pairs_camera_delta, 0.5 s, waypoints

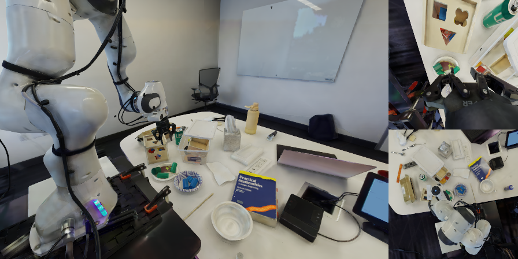R -162 69 914, 9 87 49, 84 -33 43, 54. Camera 631, -2 -90 -44

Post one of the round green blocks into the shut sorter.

position x=+34 y=+74 z=-13 rotation rx=-3.0 ry=+38.2 rz=+18.0
